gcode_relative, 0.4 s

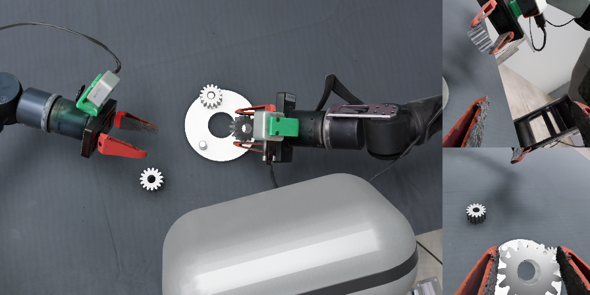R 333 -42 146, 37 82 -44, 93 -31 19, 42. L 346 115 179, -53 -85 -3, -56 32 76, 66. Camera 156 44 1018, 18 -5 -98, -26 -96 0

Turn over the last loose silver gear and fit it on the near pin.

T1 G91 G1 X10.5 Y-23.5 Z-59.8 A-7.1 B10.0 C0.9 S29.5
T2 G91 G1 X-19.4 Y23.7 Z-45.6 A19.0 B-29.4 C-6.7 S66.4
